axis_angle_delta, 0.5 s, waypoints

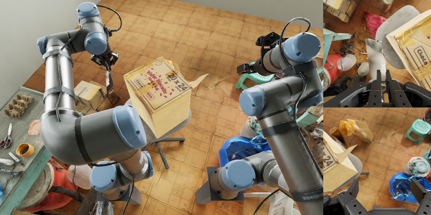R 368 -339 542, 47 1 -88, -1 -100 -1, 87. L 501 298 440, 0 0 -100, 5 -100 0, 9. Camera -162 19 1173, 50 2 -86, 0 -100 -2

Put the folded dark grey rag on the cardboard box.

left position: 3.1 -16.6 -3.1; gripper: 0.0
